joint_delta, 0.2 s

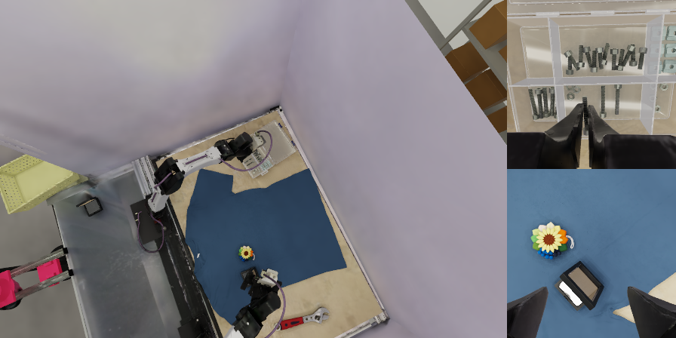R joints 15 85 66 -36 -23 -22, 330 -159 140, 39 51 -77, 73 -68 -9, 89. L joints 10 123 96 -30 1 2, 509 383 53, 54 6 -84, 12 -99 0, 5. Camera 385 24 1313, 10 21 -97, 91 -41 0

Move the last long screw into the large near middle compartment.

L497530492527496490495
